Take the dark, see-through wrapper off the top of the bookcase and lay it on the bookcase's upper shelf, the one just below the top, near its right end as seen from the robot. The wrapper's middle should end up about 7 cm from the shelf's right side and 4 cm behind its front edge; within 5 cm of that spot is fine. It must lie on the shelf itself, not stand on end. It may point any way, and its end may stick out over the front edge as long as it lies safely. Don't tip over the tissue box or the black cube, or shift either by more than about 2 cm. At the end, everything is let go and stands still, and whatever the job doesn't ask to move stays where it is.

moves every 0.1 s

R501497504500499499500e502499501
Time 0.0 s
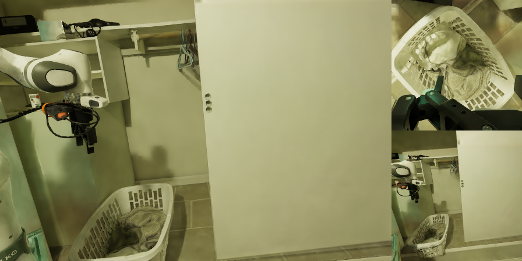C512 R388548423482598509423480560087e353454310

R502488514502498496500e506497503
R504473531504495492500e513493507
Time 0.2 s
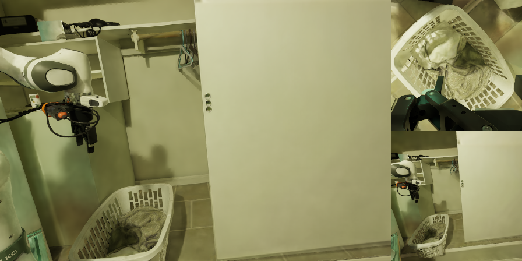C512 R389547424483598510422481559087e354454310

R504455551507492487500e521489513
R501436572510490483500e528485521
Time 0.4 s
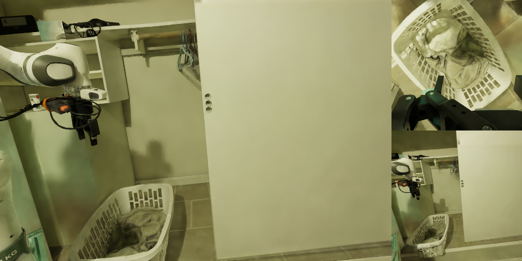C512 R389540431490599514418484554087e356453311

R495420590514489481500e534481530
R486405605518488480500e537479539
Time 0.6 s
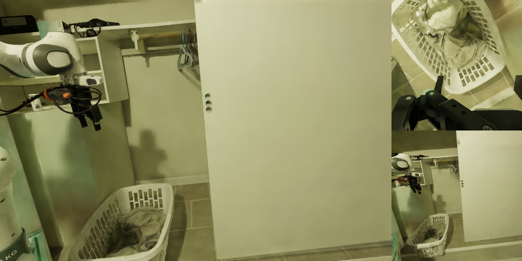C512 R389528443500598522413489548087e360451313

R487430580513491486500e528483534
R479422585515491487500e528484541
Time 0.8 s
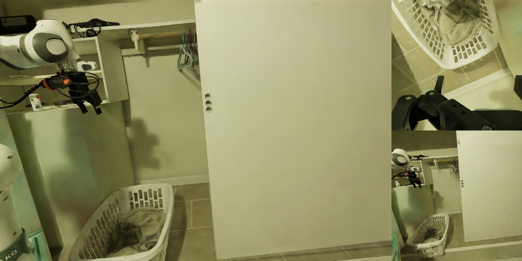C512 R385515456507595531409493542087e364449317

R469408595520490485500e527485547
R474426576516492489500e521488539
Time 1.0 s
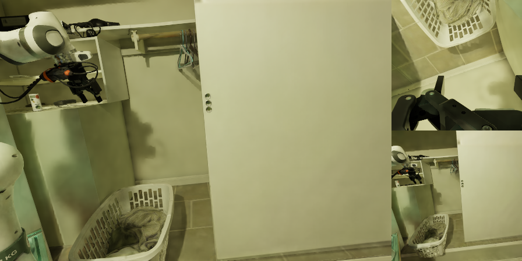C512 R381503468512591541407497536087e367447322

R459411582519491489500e520489546
R447397587524490489500e517490551
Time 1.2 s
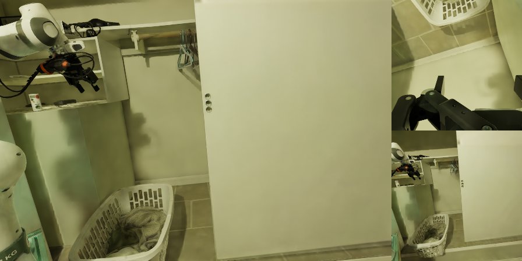C512 R375490478516585550405499531087e370446327

R458418569519493492500e513493543
R444409569522491494500e510494547
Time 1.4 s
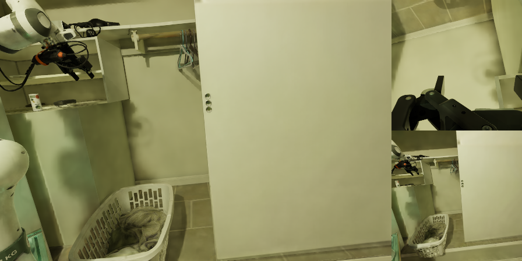C512 R367476488517578561403501525087e371445332

R435399568525490494500e506496551
R449421553520493496500e504498542
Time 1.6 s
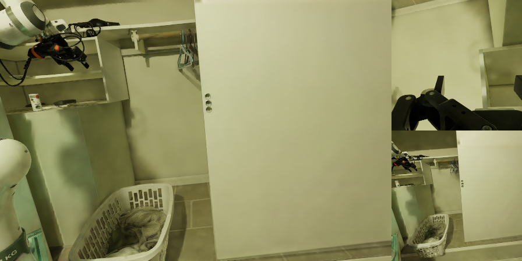C512 R357462497516569571402501520087e372444337

R440416548521492497500e500499544
R436412544522492497500e497501545
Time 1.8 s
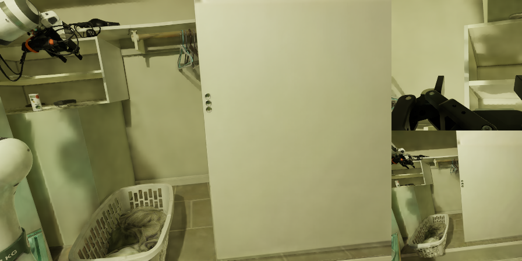C512 R348451502514561578401502516087e372444342

R429406540524491498500e494502546
R431413532522491499500e492504544
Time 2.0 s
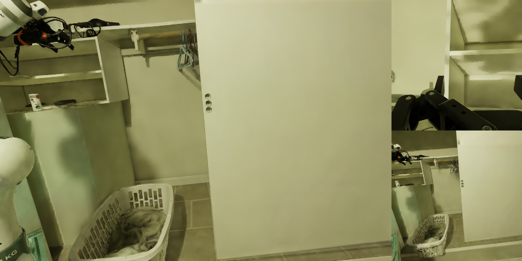C512 R337437506510550586401502511087e372444347

R444430525518493500500e492504538
R463451520513496501500e493504530
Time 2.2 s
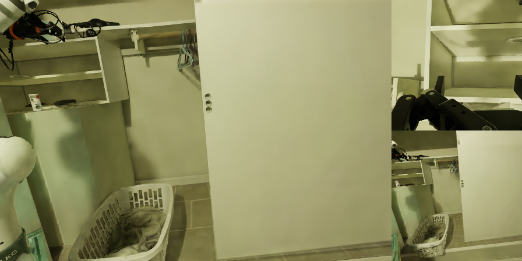C512 R328427509507543590400501507087e371444351

R481471516508498501500e495503522
R492484513505500501500
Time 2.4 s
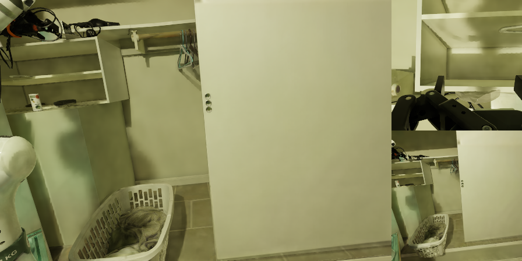C512 R325424510505540592400501505087e370445353

R498490510
R499492507
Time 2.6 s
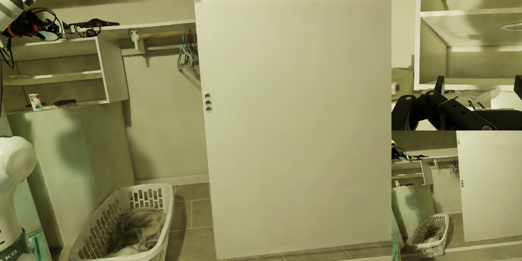C512 R325423511505539592400501506087e370445354

R499493505
R499494504
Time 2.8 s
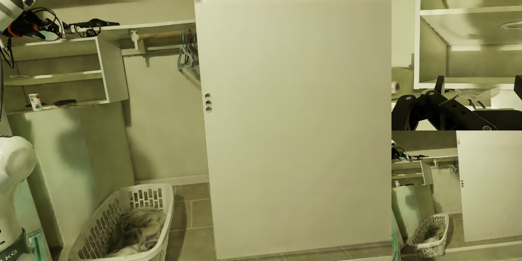C512 R325423511506538592400500506087e370445355

R500495504
R500497503
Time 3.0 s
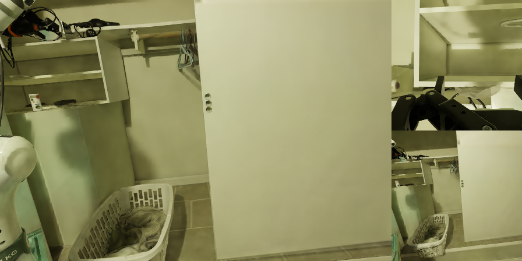C512 R325422512506538592400500506087e370445355

R500499502
hold
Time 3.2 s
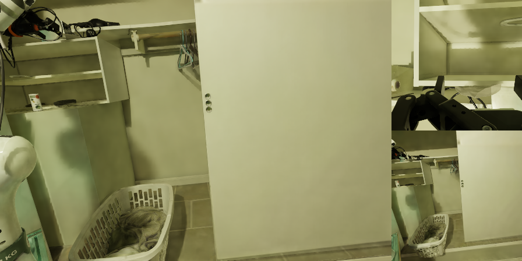C512 R325422512506537593400500506087e370445356

hold
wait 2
R494494511502501500500
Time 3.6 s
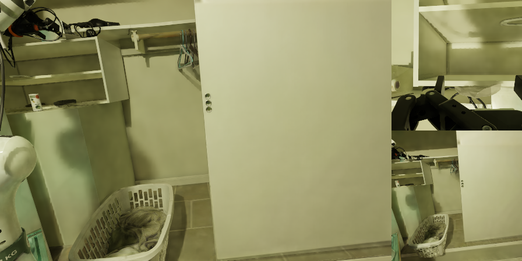C512 R325422512506537593400500506087e370445356

R487487523504503499500
R487489522504503500500
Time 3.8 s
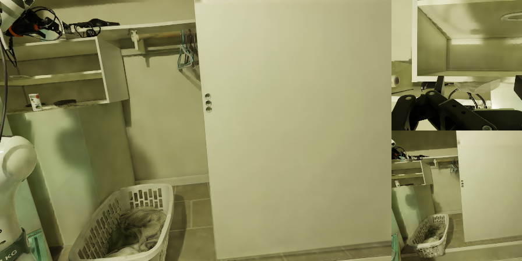C512 R324419515507534594400500507087e369446358

R485489531504502500500
R486488536505502500500
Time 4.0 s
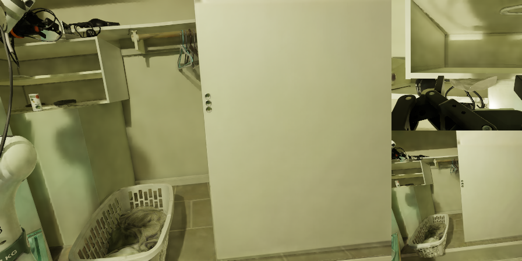C512 R321418519507532595400500508087e367447363

R487486536505502500500
R492488539505503500500
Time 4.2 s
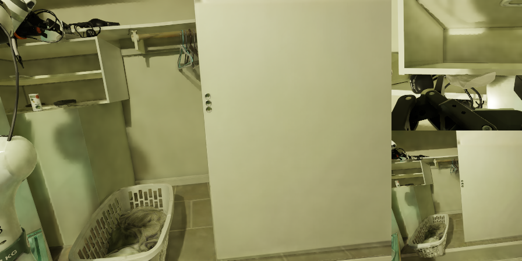C512 R320416524508529595400501508087e365449369

R497490539505503500500
R502492537504504500500
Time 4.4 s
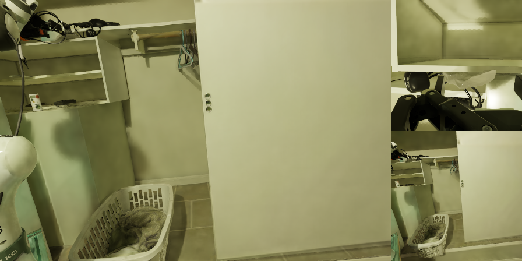C512 R319416528509527596400501509087e364451373

R504493533504503500500
R506494527503504500500
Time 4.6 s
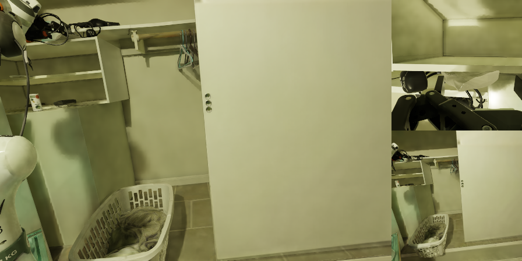C512 R319415534510524597401501510087e362454379

R507495522501505501500
R508496517500506501500
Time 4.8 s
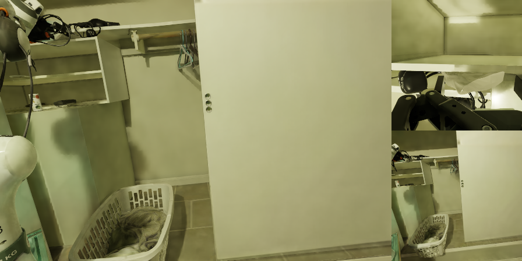C512 R320415537512523597401501512087e361456383

R507496514500506501500
R507497512500505500500
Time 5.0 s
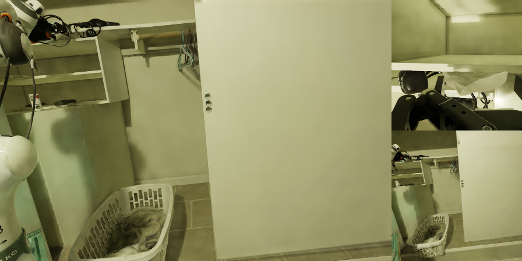C512 R320414539513523596401500514087e360458386

R508498511500505500500
R509499511499505500500
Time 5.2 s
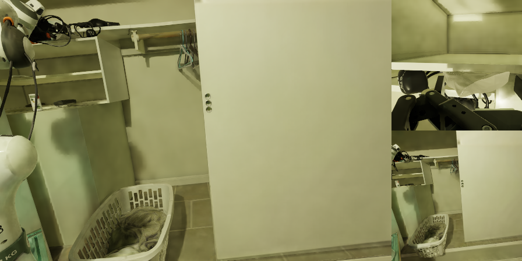C512 R320414540515522596401500515087e359460388

R509499509499505500500
R507499507499504500500
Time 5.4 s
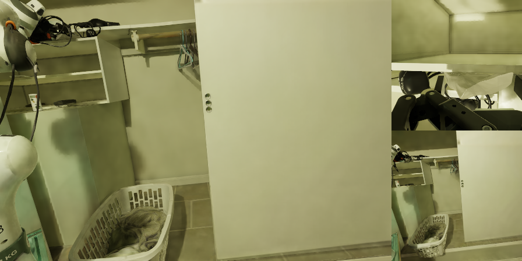C512 R321414542516522596401500517087e358461390

R506499504
R506500502
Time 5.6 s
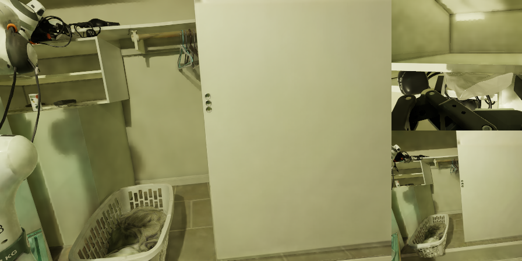C512 R321414542517522596402499517087e357462391

R507500500
R507500500
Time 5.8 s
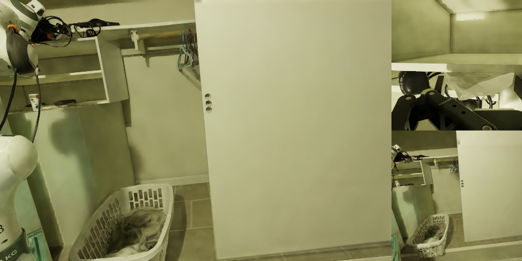C512 R321414542518522596402499518087e357463391

R506500499
R503501500
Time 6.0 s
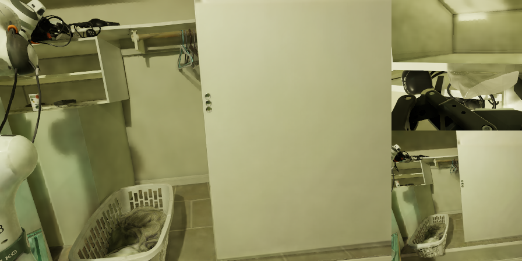C512 R322414542519522596402499519087e357463392

hold
hold
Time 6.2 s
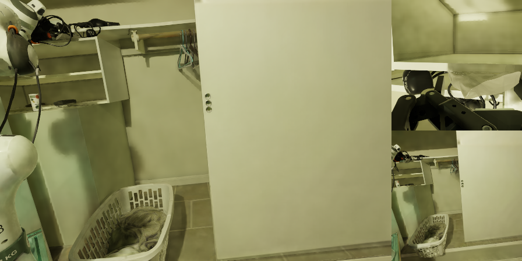C512 R322414542519523596402500520087e357463392

hold
hold
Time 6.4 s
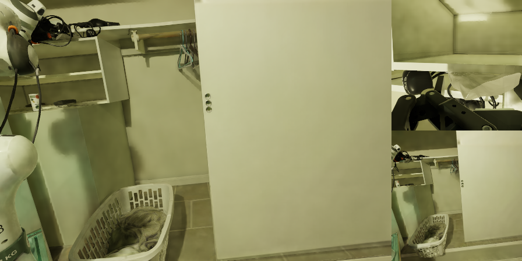C512 R322414543519523596402501519087e356463392

hold
hold
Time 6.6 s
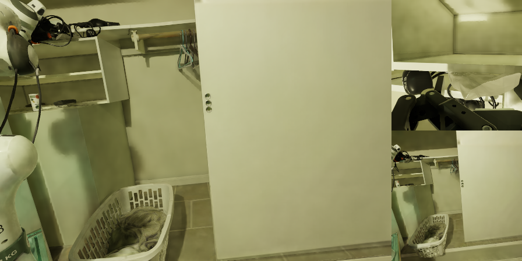C512 R322414543519523596402501519087e356463392

R500500499500499501460
R500500499500499501460
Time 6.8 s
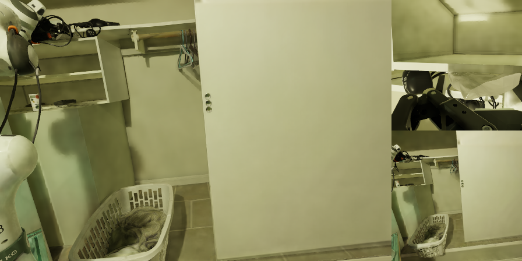C512 R322414543519523596402501519080e356463392

R500500499500499501460
R500500499500499501460
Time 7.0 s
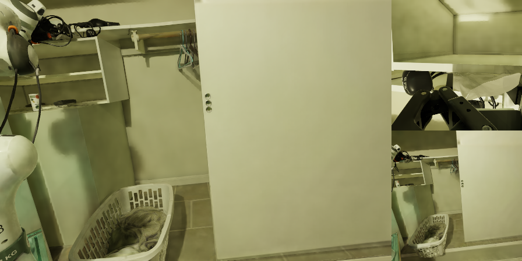C512 R322414543519523596402501519061e356463392

R500500499500499500460
R500500499500499500460
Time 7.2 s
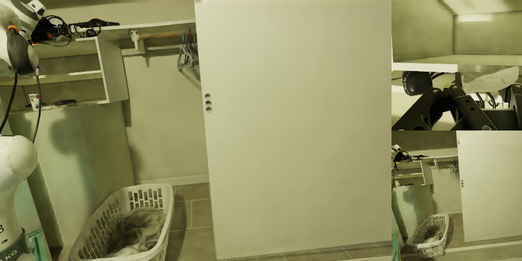C512 R322414543519523595402500519043e356463392

R500499499500499500460
R501499499500499500462
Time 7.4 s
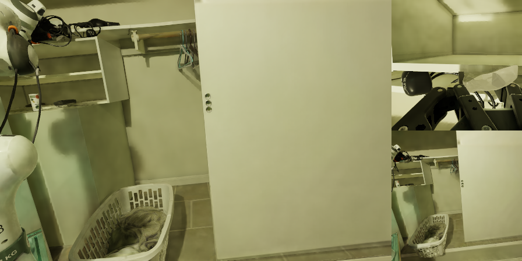C512 R322414542518523596402500519039e357463392

R501499499500500500461
R502500500500500500461
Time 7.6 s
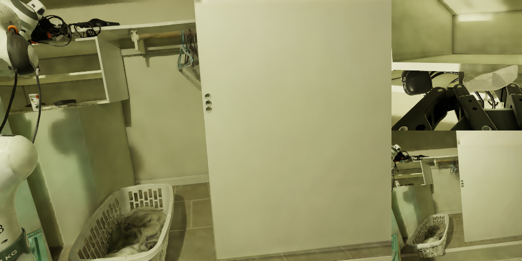C512 R322414542518523596402500519039e357463392

hold
hold
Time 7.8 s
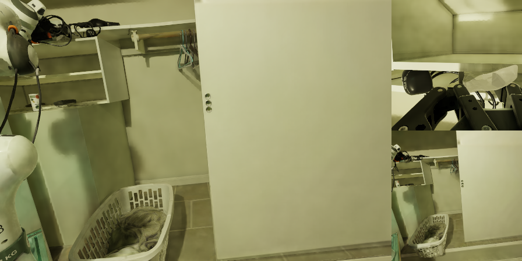C512 R322414542518523596402500519039e357463392

hold
hold
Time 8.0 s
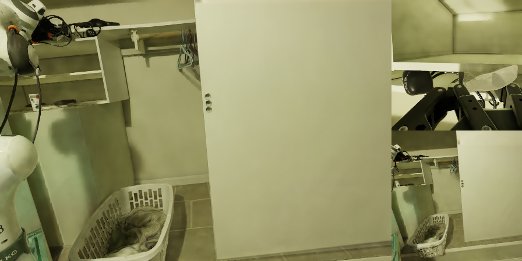C512 R323414543518523596402500519039e357463392

R500490489
R501479479
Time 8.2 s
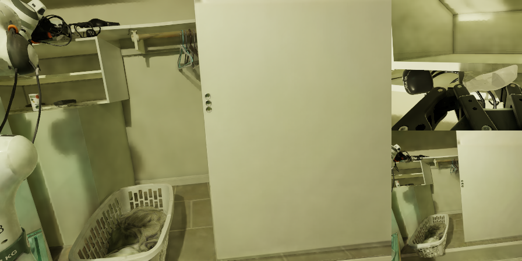C512 R323413542518522596402500519039e357463391

R501480480
R500487485
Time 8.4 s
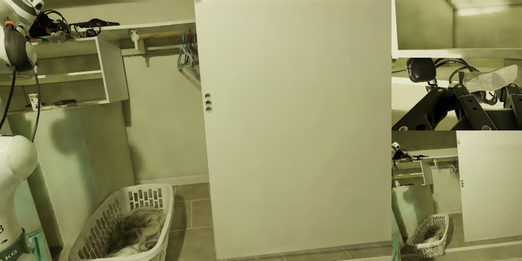C512 R323408539518521596402500518038e358461390

R499498492
R498505497
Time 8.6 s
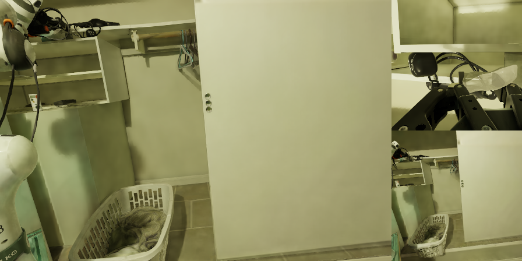C512 R323407538517521596402500518038e358461389

R497507498
R498505498
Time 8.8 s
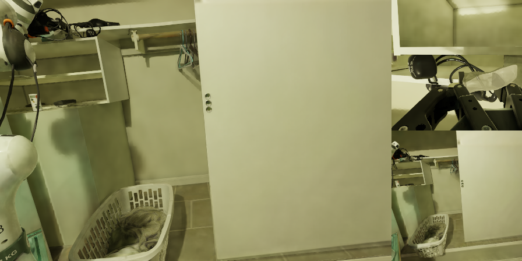C512 R323408538518522596402500518038e358460389

R498503498
R499501498
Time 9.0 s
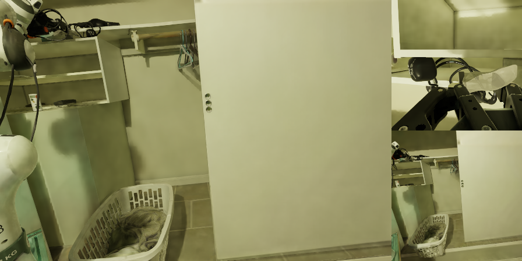C512 R323409538518523596402500518038e358460389

hold
R500498499
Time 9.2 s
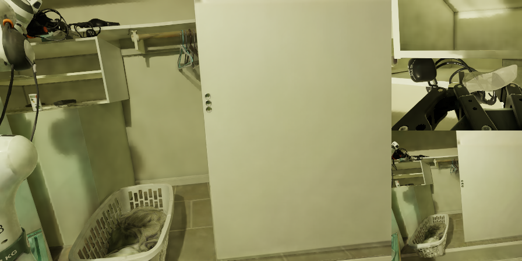C512 R323409537518523596402500519038e358460388

R500498500
R500498500
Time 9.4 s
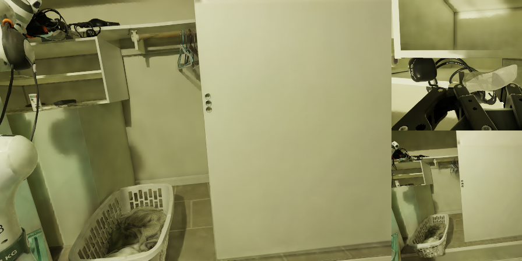C512 R323409537518523596402500519038e357460388

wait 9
R505497487
R509495473500499500490
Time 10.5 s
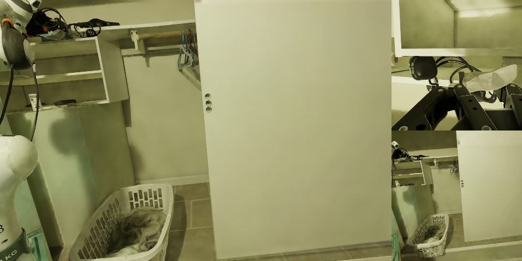C512 R323408536518523596402500519038e358460387

R509496472
R513506465499499500490
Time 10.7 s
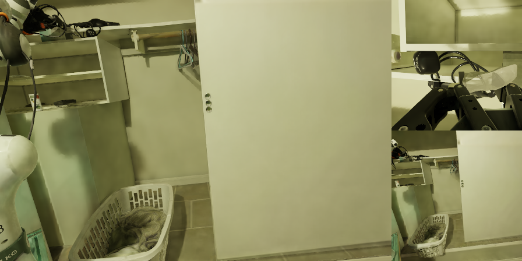C512 R324406533518523596402501519038e359457383

R517519461498500501490
R519528460
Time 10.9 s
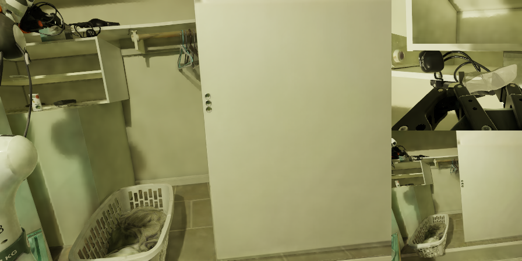C512 R325407528518524595402501519038e362453378

R521540466
R521550473
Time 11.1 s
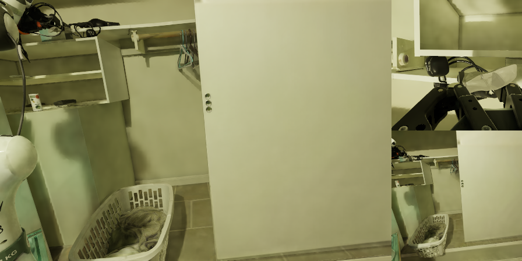C512 R326410525519524595402502519038e364450371

R521558480498500502490
R520560493498500502490
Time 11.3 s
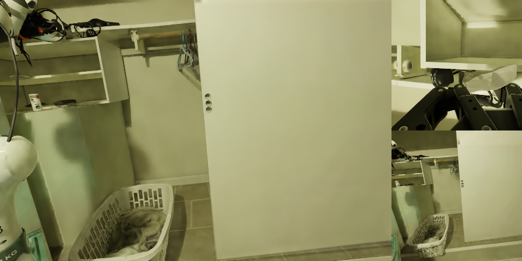C512 R329417523520526595402502520038e366448366

R519557502498499503490
R517553510499499503490
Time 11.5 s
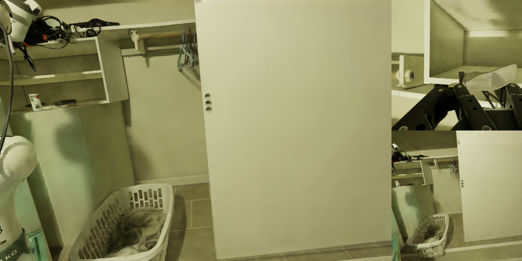C512 R331425525520527594402502520038e368447365

R515547519500499503490
R513541525
